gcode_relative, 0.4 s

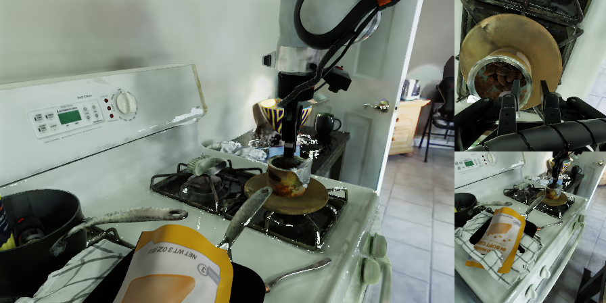R 557 -88 129, 2 0 -100, 21 -98 1, 29. Camera 350 533 373, 47 -80 -36, -86 -51 0

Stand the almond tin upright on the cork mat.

G91 G1 X20.0 Y-40.6 Z33.6 A0.9 B-4.0 C1.3 S35.1
